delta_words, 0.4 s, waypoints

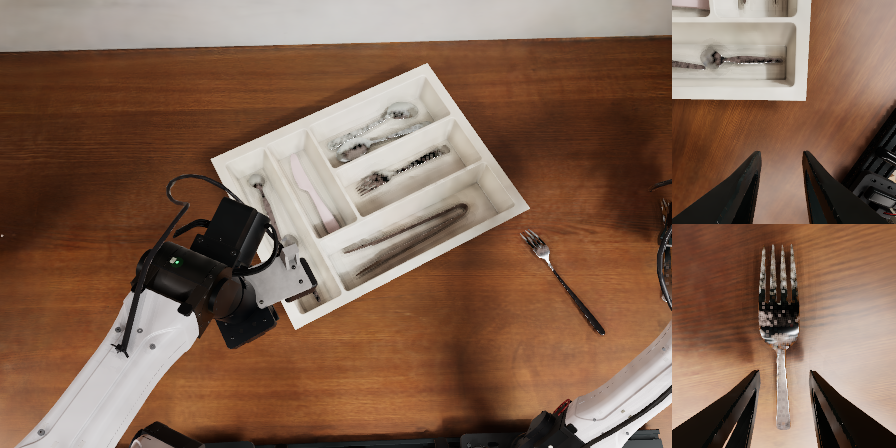R 570 867 314, 1 100 1, 98 -1 -20, 41. L -105 757 172, 17 98 9, 47 0 -88, 35. Camera 894, 0 93 37, 100 0 0

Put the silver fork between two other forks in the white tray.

R left 5 down 12 near 4 tipnear 1 tipleft 1 open 1 L away 1 tipaway 0 open 1
